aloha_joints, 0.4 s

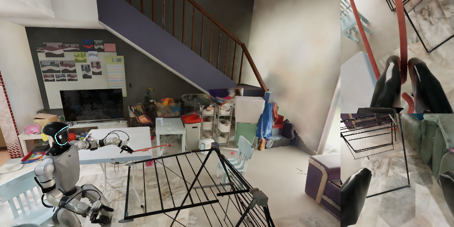R joints -13 -7 -7 18 7 9 10, 389 -168 15, 95 10 -31, 7 -99 -10, 72. L joints -5 58 18 7 -11 36 -37, 322 392 119, 80 9 -59, -18 -90 -39, 7. Camera 880 -881 907, -15 94 -31, 99 16 0
[-0.082, 1.008, 0.308, 0.116, -0.195, 0.627, -0.647, 0.10, -0.222, -0.127, -0.119, 0.318, 0.127, 0.163, 0.176, 1.00]

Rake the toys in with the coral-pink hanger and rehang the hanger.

[0.355, 1.019, 0.605, 0.044, -0.529, 0.872, -0.315, 0.00, -0.222, -0.127, -0.119, 0.318, 0.127, 0.163, 0.176, 1.00]
